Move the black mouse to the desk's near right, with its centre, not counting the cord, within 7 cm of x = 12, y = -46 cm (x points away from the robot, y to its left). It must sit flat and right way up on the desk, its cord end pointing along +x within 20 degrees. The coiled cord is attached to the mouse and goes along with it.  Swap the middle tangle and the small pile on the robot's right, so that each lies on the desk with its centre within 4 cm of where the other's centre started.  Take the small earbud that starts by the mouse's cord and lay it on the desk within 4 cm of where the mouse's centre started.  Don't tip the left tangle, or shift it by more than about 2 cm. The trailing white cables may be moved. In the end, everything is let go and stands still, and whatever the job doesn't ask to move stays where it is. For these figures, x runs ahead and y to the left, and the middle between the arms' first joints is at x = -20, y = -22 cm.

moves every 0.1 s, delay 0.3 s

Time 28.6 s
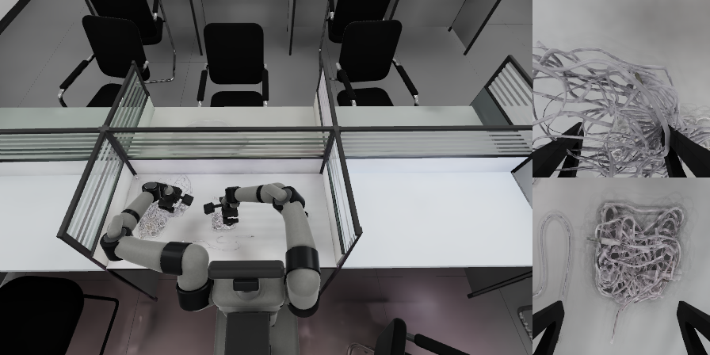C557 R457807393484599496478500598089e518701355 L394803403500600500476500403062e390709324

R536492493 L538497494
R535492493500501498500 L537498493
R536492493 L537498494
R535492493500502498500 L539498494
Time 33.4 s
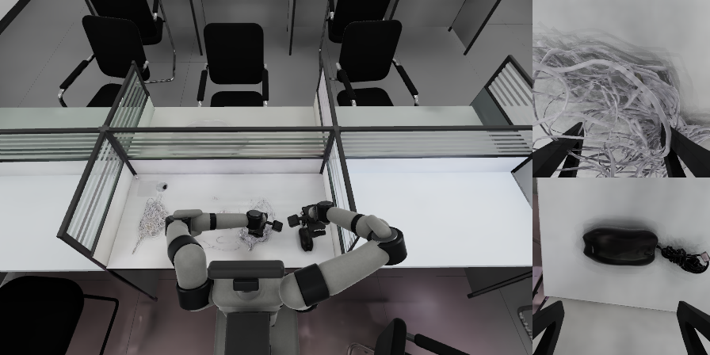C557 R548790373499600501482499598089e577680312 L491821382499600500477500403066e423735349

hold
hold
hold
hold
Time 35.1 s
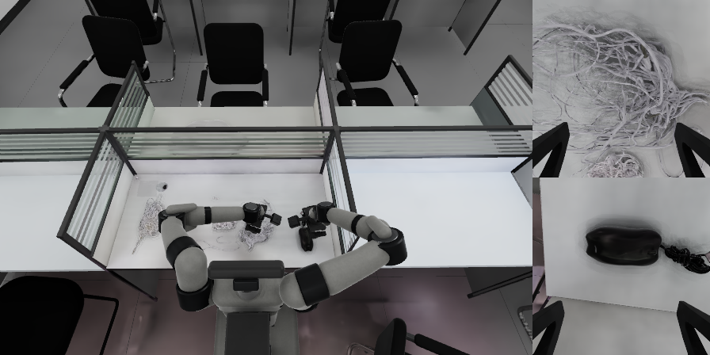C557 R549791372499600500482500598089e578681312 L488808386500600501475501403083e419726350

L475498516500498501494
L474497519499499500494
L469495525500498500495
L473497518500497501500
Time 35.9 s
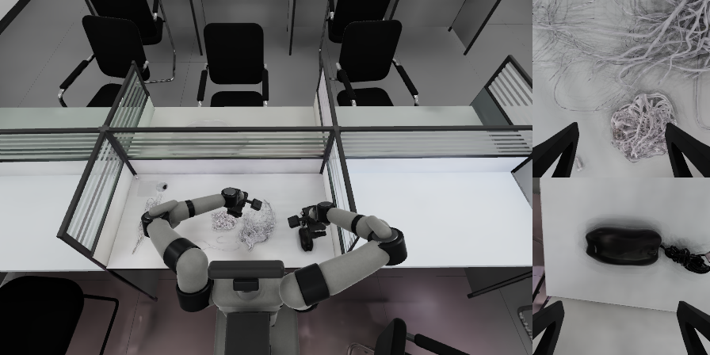C557 R549791372499600500482500598089e578681312 L468806401500600500476500403069e410719345

L476503513499498501491
L476505517499500500492
L468507523
L479505513
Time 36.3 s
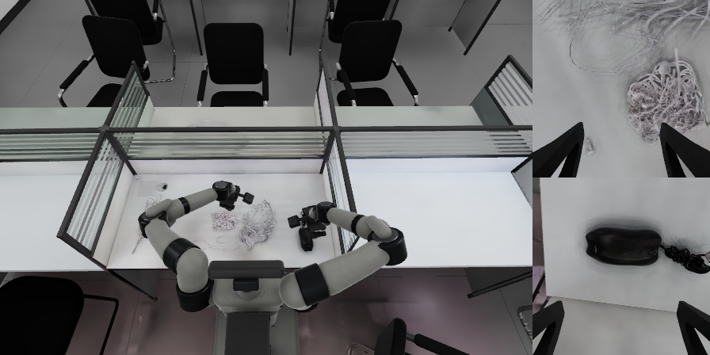C557 R549791372499600500482500598089e578681312 L459806409500600501475501403059e408718344

L481506512499499500494
L477508517499500500494
L472508520500498501495
L481507512
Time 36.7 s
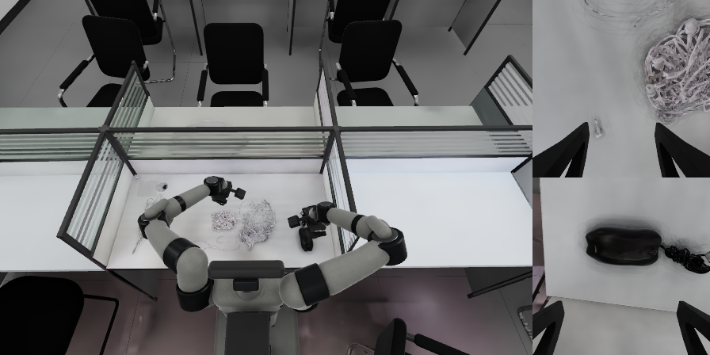C557 R549791372499600500482500598089e578681312 L449808416500600501475501403052e408720344

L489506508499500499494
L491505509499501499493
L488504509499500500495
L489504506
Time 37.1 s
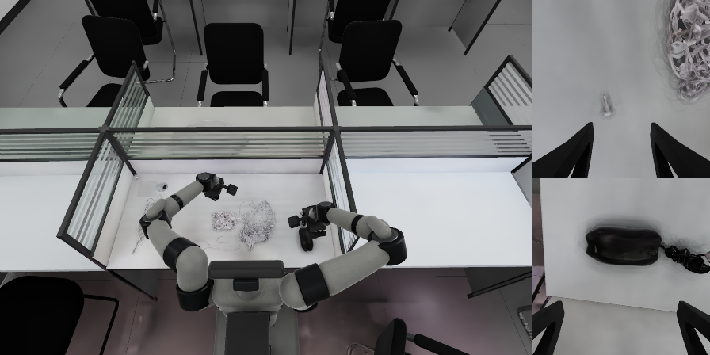C557 R549791372499600500482500598089e578681312 L439810423499600501476501403044e409722345

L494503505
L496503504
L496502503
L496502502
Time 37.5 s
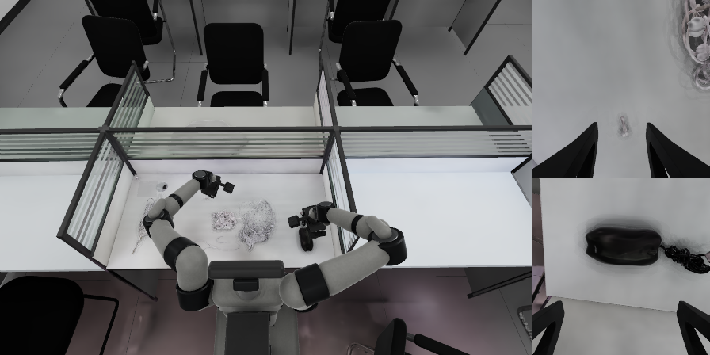C557 R549791372499600500482500598089e578681312 L435811426499600501476500403038e410723346

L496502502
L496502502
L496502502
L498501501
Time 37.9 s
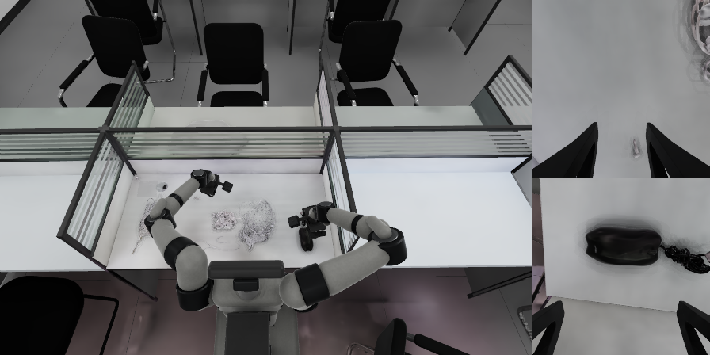C557 R549791372499600500482500598089e578681312 L433812428499600501476501403038e412724347

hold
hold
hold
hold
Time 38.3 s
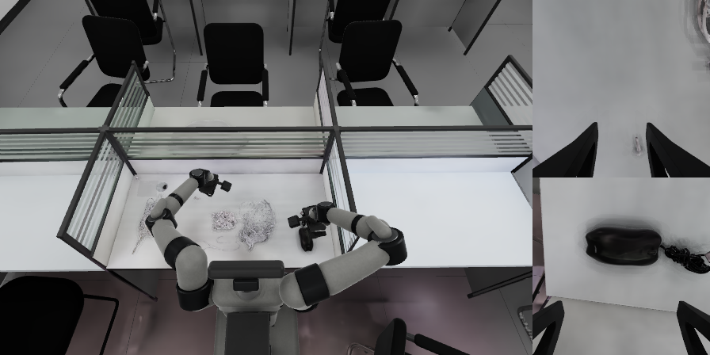C557 R549791372499600500482500598089e578681312 L432813429499600501476500403038e412725347

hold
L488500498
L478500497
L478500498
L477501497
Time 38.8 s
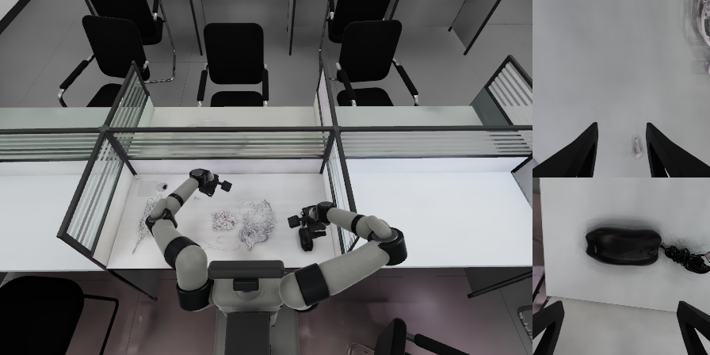C557 R549791372499600500482500598089e578681312 L433813428500600500475500403038e412725347

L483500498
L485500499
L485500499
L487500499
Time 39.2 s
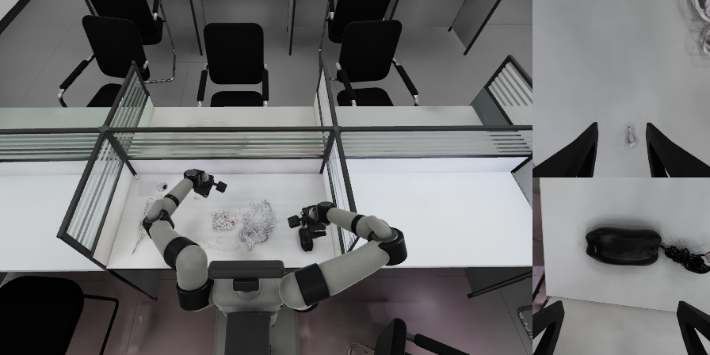C557 R549791372499600500482500598089e578681312 L426813427499600499475499403038e410724346

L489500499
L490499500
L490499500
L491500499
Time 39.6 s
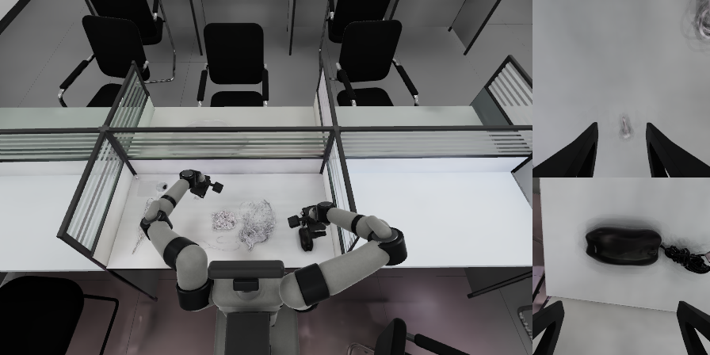C557 R549791372499600500482500598089e578681312 L422813427499600499475499403038e408724345

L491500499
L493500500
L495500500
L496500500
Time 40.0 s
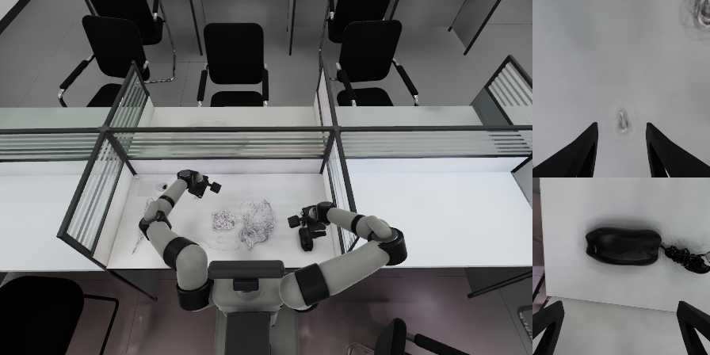C557 R549791372499600500482500598089e578681312 L420813426499600499475499403038e408724345

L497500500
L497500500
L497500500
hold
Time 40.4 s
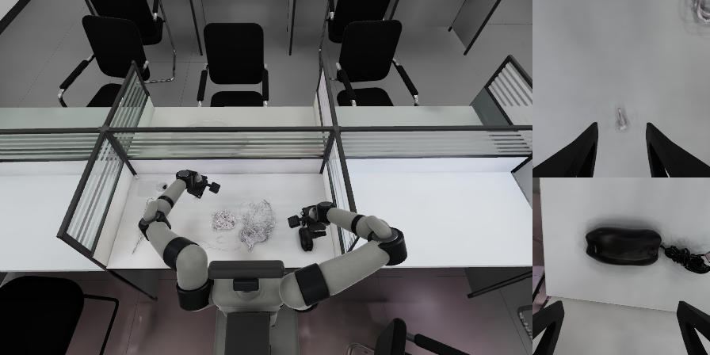C557 R549791372499600500482500598089e578681312 L419813426499600499475499403038e408724345

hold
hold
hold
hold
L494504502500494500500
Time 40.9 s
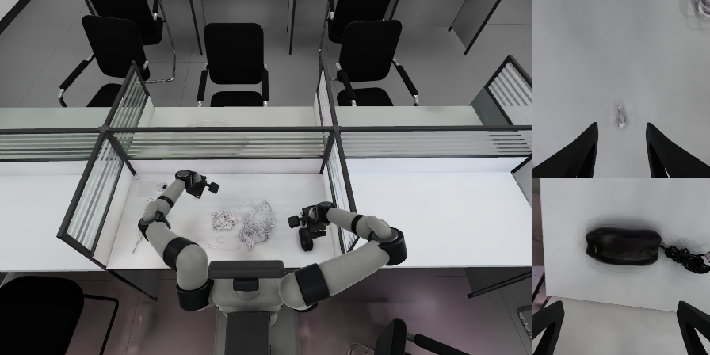C557 R549791372499600500482500598089e578681312 L418813426499600500475500403038e407724344

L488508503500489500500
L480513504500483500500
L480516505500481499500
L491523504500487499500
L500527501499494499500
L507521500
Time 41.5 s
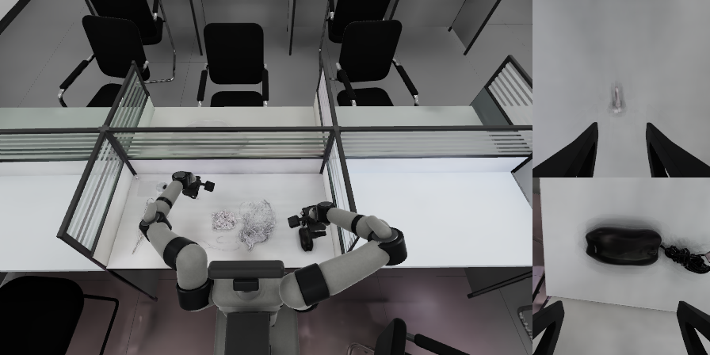C557 R549791372499600500482500598089e578681312 L410816427498600500492500400038e408726345

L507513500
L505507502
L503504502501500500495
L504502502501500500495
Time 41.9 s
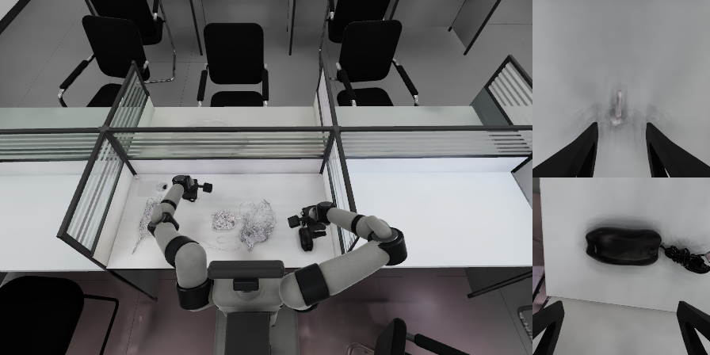C557 R549791372499600500482500598089e578681312 L408825427499600499502499400038e412731347

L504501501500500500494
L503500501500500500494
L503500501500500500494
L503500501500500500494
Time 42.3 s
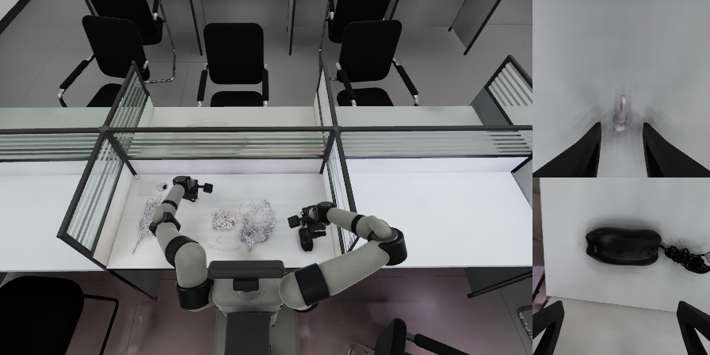C557 R549791372499600500482500598089e578681312 L408825428499600500502500400033e413732348

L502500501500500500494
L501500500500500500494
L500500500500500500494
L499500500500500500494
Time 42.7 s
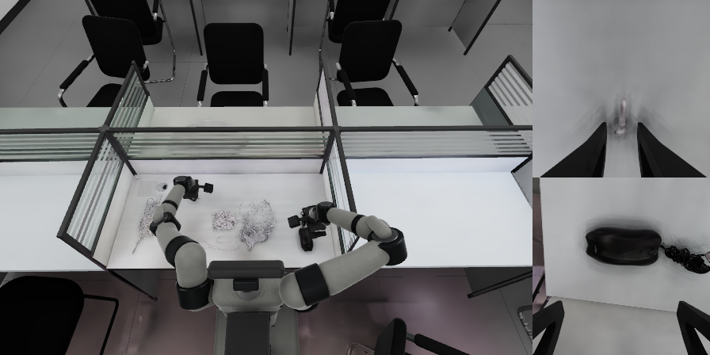C557 R549791372499600500482500598089e578681312 L409826428500600500502500400023e413732348

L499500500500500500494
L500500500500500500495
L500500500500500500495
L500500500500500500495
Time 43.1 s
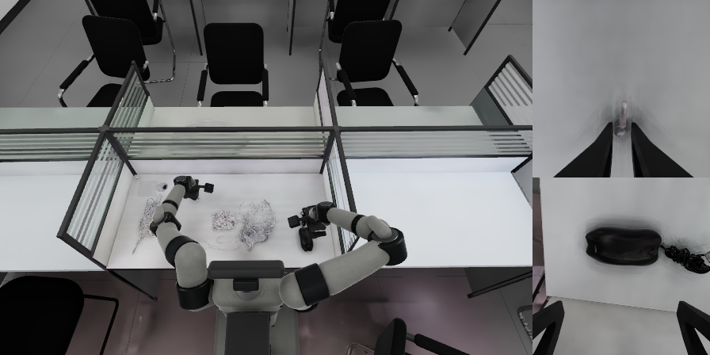C557 R549791372499600500482500598089e578681312 L409826428500600500502500400013e413732348

L500500500500500500495
L500500500500500500495
L500500500500500500495
L500485498500500500507
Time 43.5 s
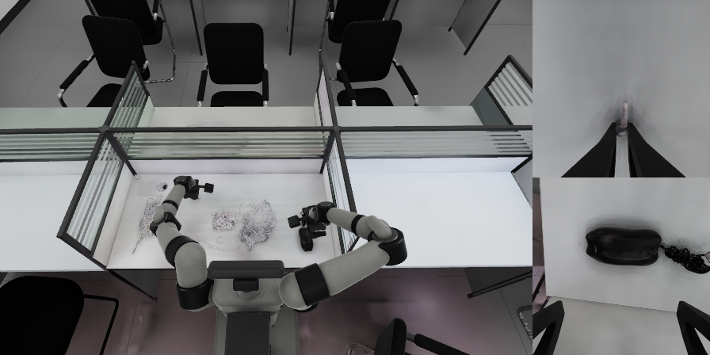C557 R549791372499600500482500598089e578681312 L409826428500600500502500400009e413732347

L501470497
L498474500
L491482505
L495496501
L497502497
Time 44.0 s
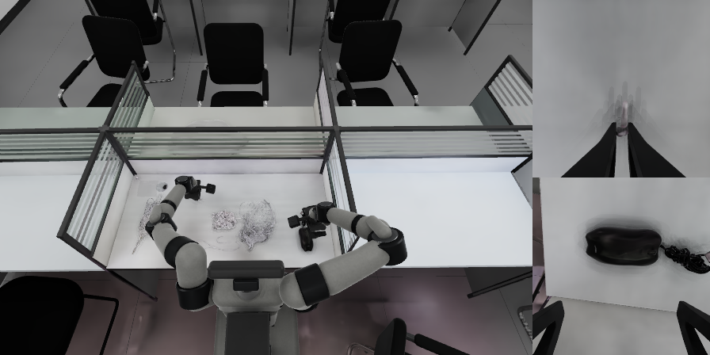C557 R549791372499600500482500598089e578681312 L412822426500600499500499400009e410730346

L499501498
hold
hold
hold
